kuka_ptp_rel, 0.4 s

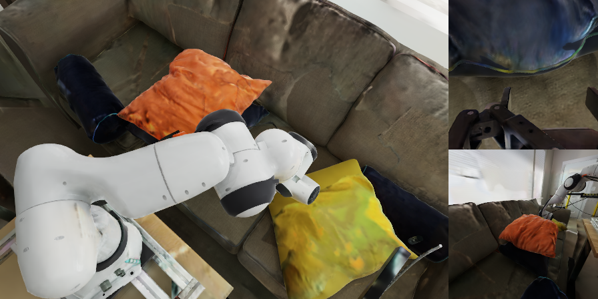R joints -28 85 6 -76 57 115 37, 537 -1 214, 8 88 -47, 96 -20 -21, 82. Camera 87 -297 1316, 33 30 -89, 67 -75 0

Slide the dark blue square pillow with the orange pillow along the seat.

PTP_REL {A1 -0.89, A2 -2.06, A3 -0.30, A4 -2.57, A5 3.82, A6 -0.41, A7 12.58}
GRIP(76.0)
